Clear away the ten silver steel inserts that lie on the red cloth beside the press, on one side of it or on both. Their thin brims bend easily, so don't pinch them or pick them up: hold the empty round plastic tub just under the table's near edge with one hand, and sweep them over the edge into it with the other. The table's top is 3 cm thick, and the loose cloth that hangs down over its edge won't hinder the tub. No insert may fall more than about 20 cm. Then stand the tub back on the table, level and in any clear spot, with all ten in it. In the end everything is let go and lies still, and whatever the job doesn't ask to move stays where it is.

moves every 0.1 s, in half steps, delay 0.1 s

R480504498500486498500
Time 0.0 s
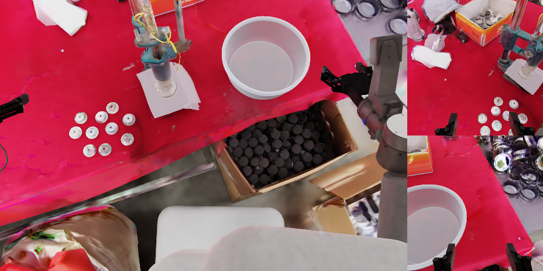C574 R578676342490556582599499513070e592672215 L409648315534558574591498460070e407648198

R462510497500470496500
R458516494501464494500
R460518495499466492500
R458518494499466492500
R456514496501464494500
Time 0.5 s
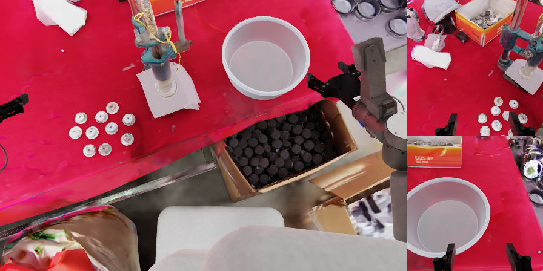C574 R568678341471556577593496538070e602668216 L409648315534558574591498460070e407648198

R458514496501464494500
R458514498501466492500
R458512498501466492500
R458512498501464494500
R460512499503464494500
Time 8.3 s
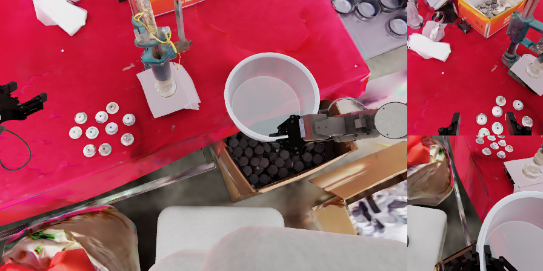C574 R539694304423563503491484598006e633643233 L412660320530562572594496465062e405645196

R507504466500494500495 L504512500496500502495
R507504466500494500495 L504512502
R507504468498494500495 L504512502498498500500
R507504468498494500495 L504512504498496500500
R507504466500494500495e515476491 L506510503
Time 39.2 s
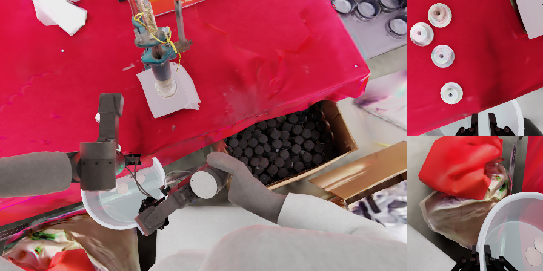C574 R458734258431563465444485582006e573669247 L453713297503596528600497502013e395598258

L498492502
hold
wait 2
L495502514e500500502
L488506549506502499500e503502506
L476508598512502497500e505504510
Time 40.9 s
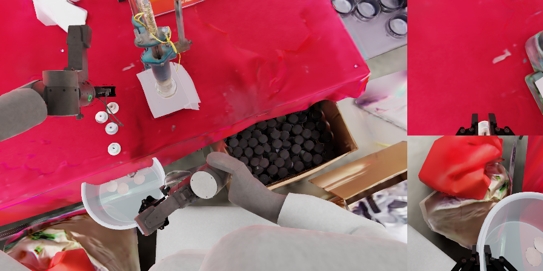C574 R458734258431563465444485582006e573669247 L437710342508590542600491498013e397600262

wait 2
L500512500
L500524502
L500530500
L498532500e516496523
L498524500e516492521
L497510488
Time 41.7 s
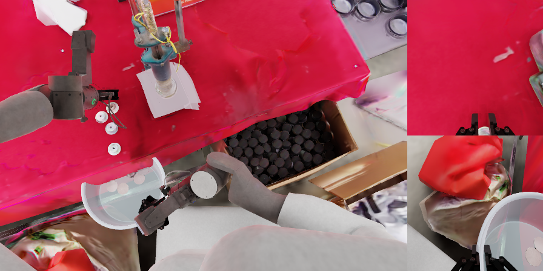C574 R458734258431563465444485582006e573669247 L437716342509590542600491498013e399601265

L502500478
L503500470
L503500470
L503498470
L503498470e495488492
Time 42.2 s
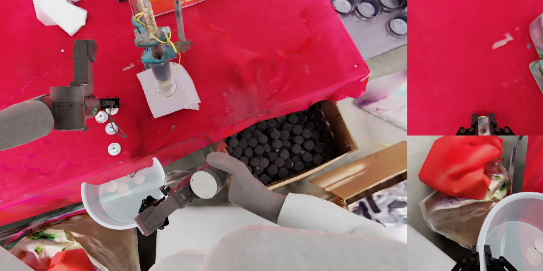C574 R458734258431563465444485582006e573669247 L438716336509590542600491498013e398600263

L503500470e497486494
L505500470
L505500470
L503498470498498500500
L503500468496498502500
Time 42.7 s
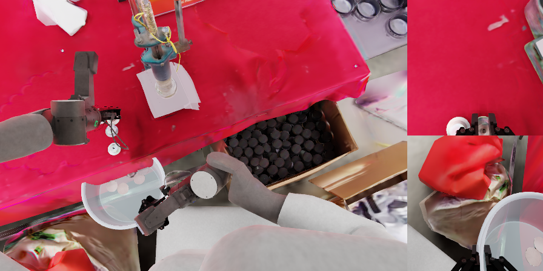C574 R458734258431563465444485582006e573669247 L439716329509590542600491498013e396598261

L505500468
L505500468496500502500
L503498470
L503498470496500500500
L503500468496498500500
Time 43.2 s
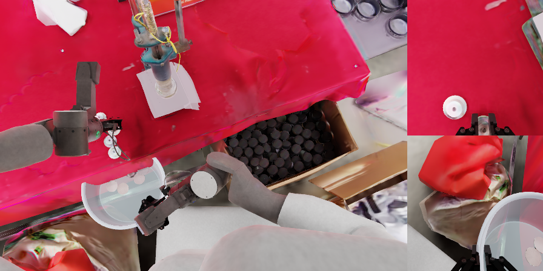C574 R458734258431563465444485582006e573669247 L440716322507592539600492499013e395598258

L503500470496498502500e498492498
L505500468e500492498
L505500470496500502500
L505500468
L505498470496498502500
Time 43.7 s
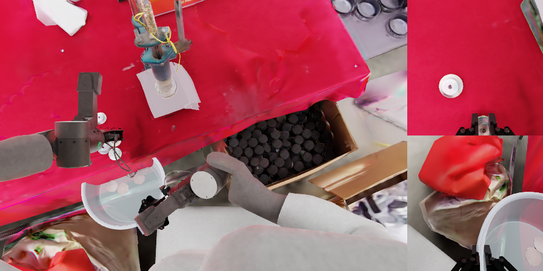C574 R458734258431563465444485582006e573669247 L442717313506593536600493500013e394597256

L505500468
L505500470496500502500
L505500468
L505498470496498502500
L505500470
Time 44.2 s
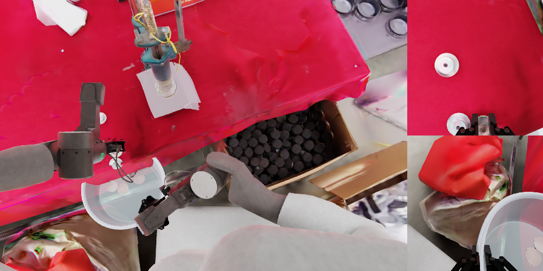C574 R458734258431563465444485582006e573669247 L443717306504594532600495500013e393597254

L504500472496498500500
L505500470
L504500472496500502500
L504500474
L504500478498498502500
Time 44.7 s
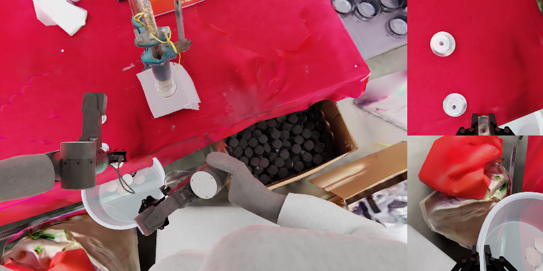C574 R458734258431563465444485582006e573669247 L444717300504595530600496501013e392597253

L502500480
L504500482496500500500
L502500482
L501498486
L501488490
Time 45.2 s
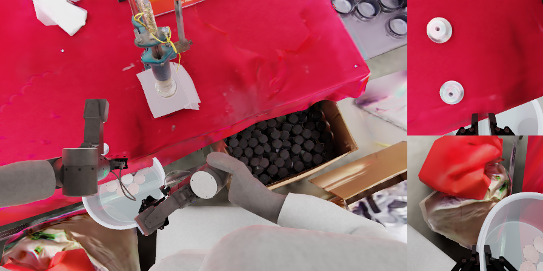C574 R458734258431563465444485582006e573669247 L445717295503596528600496501013e391597251

L500476498e495490484
L500468500
L500468502
L500482500
L500494502
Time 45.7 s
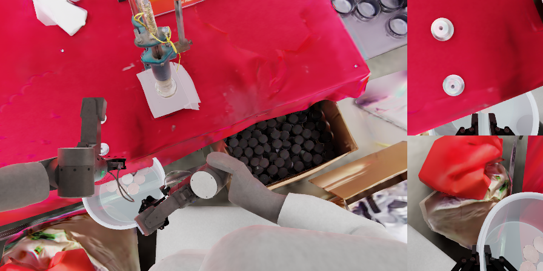C574 R458734258431563465444485582006e573669247 L445711295503596528600496501013e390596248

hold
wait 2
L493502509e501498506
L480506540502500502500e505496514
L463510579506500503500e510496525
L450508610510500501500e513496531
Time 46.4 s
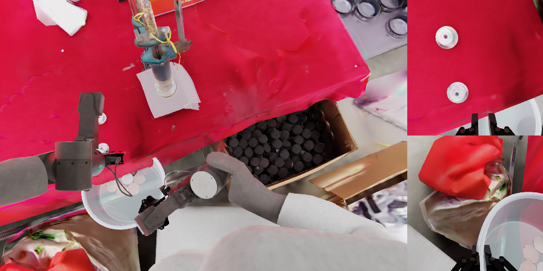C574 R458734258431563465444485582006e573669247 L443712300503596529600496501013e391596249

L443502628510500501500e515494535
L445494632510500501500e517496538
L451486622510500499500e517498536
L464486597508500499500e514498527
L477488562e510500519
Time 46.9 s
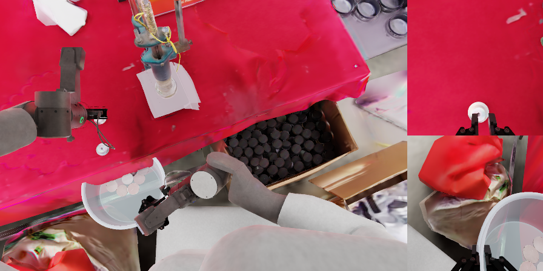C574 R458734258431563465444485582006e573669247 L431711329504593536600495500013e394595256

L492496525e505500508
L499500506
hold
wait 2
L502512500
L500524500
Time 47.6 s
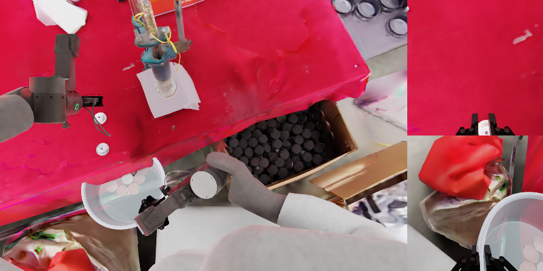C574 R458734258431563465444485582006e573669247 L429711334504593537600495500013e396595259

L498532500
L498532500
L500524500
L503510488
L504502478
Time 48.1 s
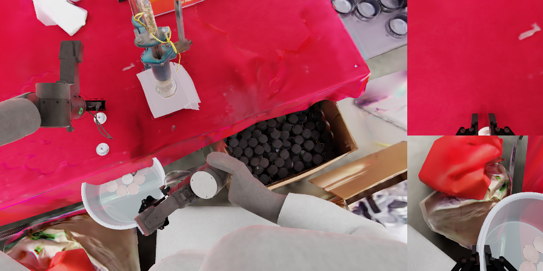C574 R458734258431563465444485582006e573669247 L429716334504593537600495500013e397597262

L505500470
L503500470
L505498470
L505498470
L505500470
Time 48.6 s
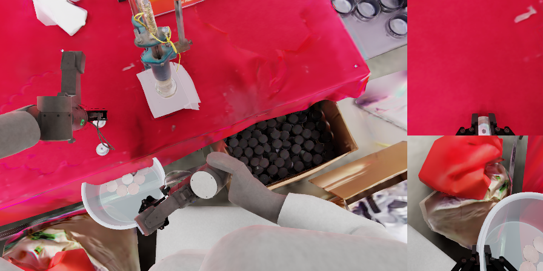C574 R458734258431563465444485582006e573669247 L430717326504593537600495500013e394597258

L504500480
L502500478498498500500
L502498476
L505498470498500500500
L507500470
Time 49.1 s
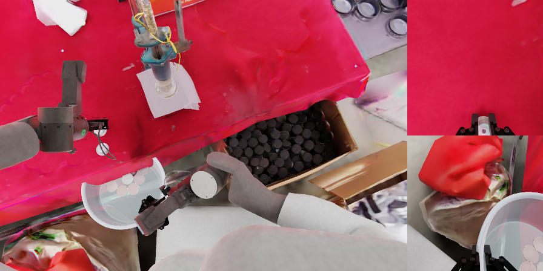C574 R458734258431563465444485582006e573669247 L431717321504593536600495500013e393597254

L505500470498500500500
L505500468496498500500
L505498470e497494492
L504500478
L502500480
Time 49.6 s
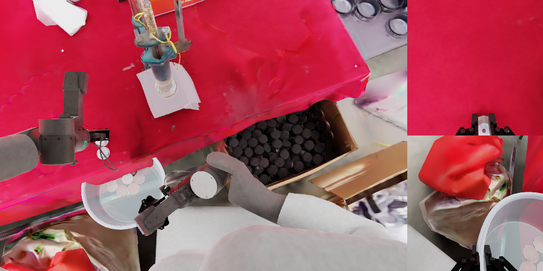C574 R458734258431563465444485582006e573669247 L433717314504594534600495501013e391597251

L504500474498500502500
L505500468
L507498470496500500500
L505500468
L505500470
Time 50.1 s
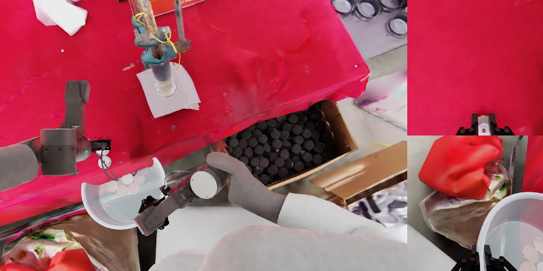C574 R458734258431563465444485582006e573669247 L434717307504595532600496500013e390597248

L507500468498498500500
L504498478
L506498480498498500500
L504500476e499498494
L507500470498500500500
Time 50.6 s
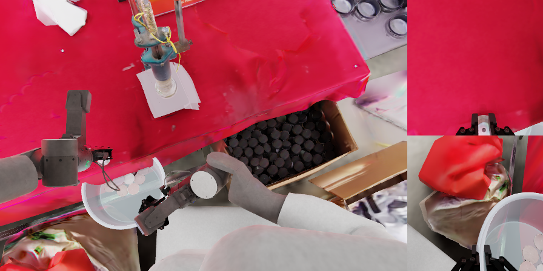C574 R458734258431563465444485582006e573669247 L435717301503595530600496501013e389598245

L504500472
L504500476498500500500
L504500478
L504498480498498502500
L504500482
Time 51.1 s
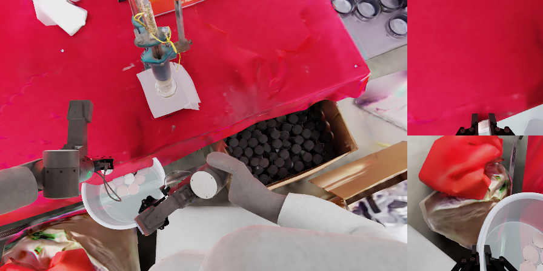C574 R458734258431563465444485582006e573669247 L436717295503596529600496501013e388598242

L505500484
L503500484
L501500488
L500488496
L500476498
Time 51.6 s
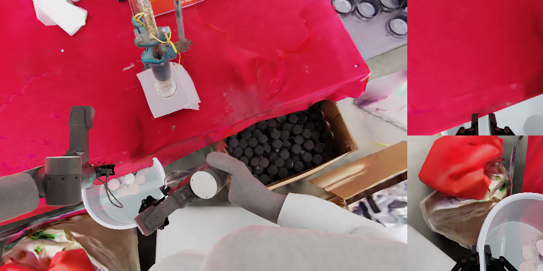C574 R458734258431563465444485582006e573669247 L437716292503596528600497502013e387599240

L502468500
L502470502
L502482504
L500492504
hold
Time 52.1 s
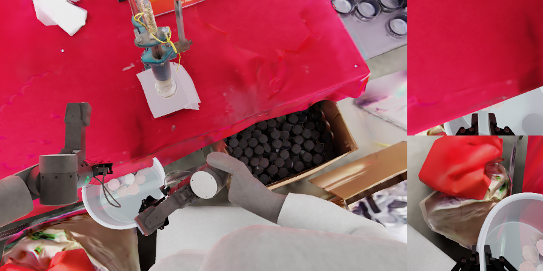C574 R458734258431563465444485582006e573669247 L437711291503596528600497502013e386601232

hold
hold
hold
R528502496504500502495
R559502493506500504495
R579508491506498503495
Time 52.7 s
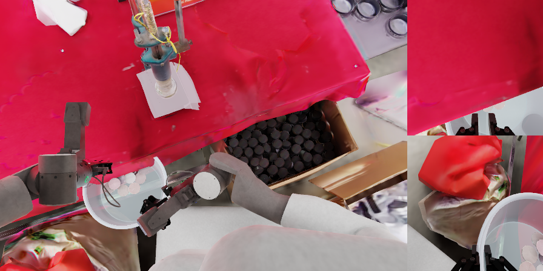C574 R460734257430563466444482581006e576669247 L437711292503596528600497502013e386601231

R553506494
R549502494
R561500491
R579504491500498500495
R553504492
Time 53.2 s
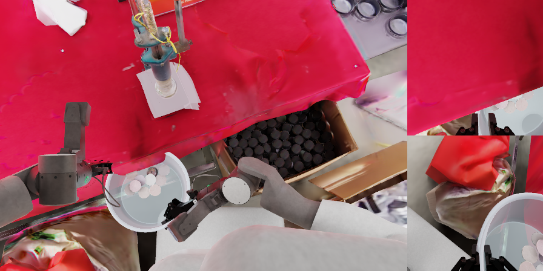C574 R478735256430563466443480580006e592668243 L437711292502596528600497502013e386601231

R551502492
R563500489
R579504491498498498495
R553504494
R550498496
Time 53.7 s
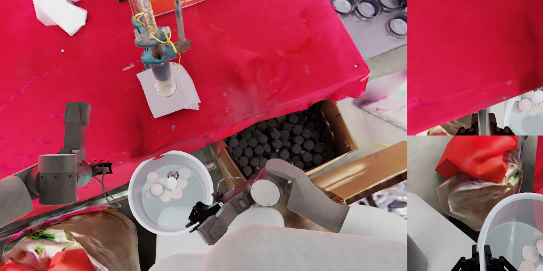C574 R492735254431563465442481579006e604665240 L437711292502596528600497502013e386601231

R561492493
R579496495
R552498496
R548488500500502500495
R556472503500504500495
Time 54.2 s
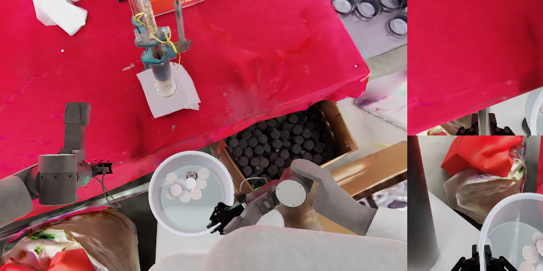C574 R504733254431563465442480579006e614660237 L437711292502596528600497502013e386601231

R572470508500506498495
R546482506
R551462512500508500495
R567434520500512502495
R586424531500516498495
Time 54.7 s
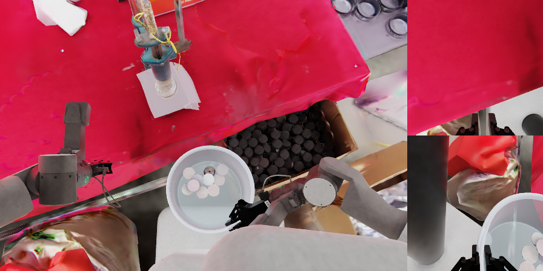C574 R519722257428562470448480583006e627649233 L437711292502596528600497502013e386601231

R584422531500516498495
R582420531502516498495
R584422531502516498495
R576428545500518498495
R569432560500520498495
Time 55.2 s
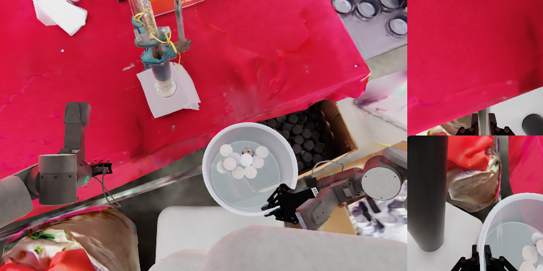C574 R537704264424562479460480589006e640631228 L437711292502596528600497502013e386601231

R542454572502518498495
R520474576502516496495
R507484577502516498495
R502488552502510500495
R496494552502510500495
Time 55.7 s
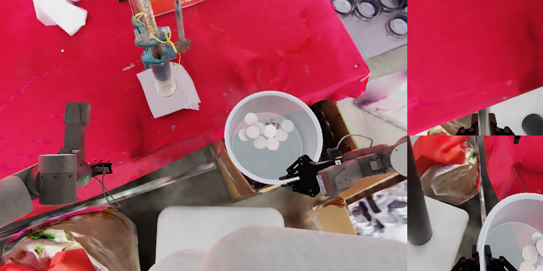C574 R544695280423563491473481594006e642624228 L437711292502596528600497502013e386601231

R491498563500512500495
R487498579502514500495e476552520
R491496555502510500495e483538513
R489496553500510502495
R489502561498512500495
